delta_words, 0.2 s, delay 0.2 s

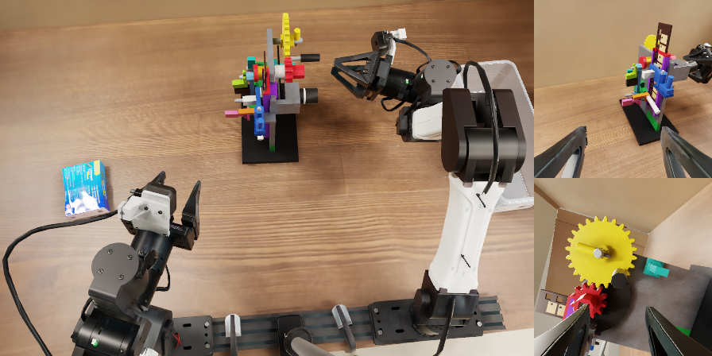R 138 732 528, -96 -8 27, 0 96 27, 44. L -143 648 248, 26 14 95, 96 0 -27, 57. Camera 891, -1 93 37, 100 1 0

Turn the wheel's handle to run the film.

R left 9 up 2 away 4 tipnear 1 cw 1 tipleft 1 open 1 L tipaway 0 open 1
